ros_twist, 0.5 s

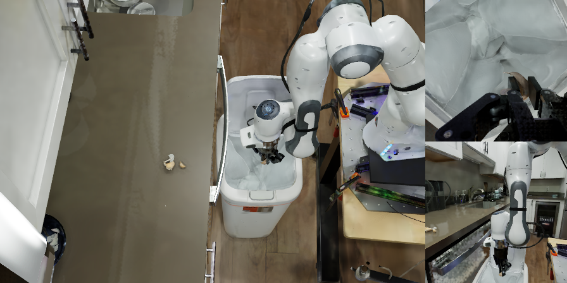R 382 57 -263, -8 0 -100, -85 53 7, 18. Camera 525 849 1403, 3 -45 -89, -100 -8 1

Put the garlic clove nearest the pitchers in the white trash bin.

twist: {linear: {x: -0.018, y: -0.015, z: -0.109}, angular: {x: -0.02, y: 0.01, z: -0.19}}
gripper: {position: 0.000}
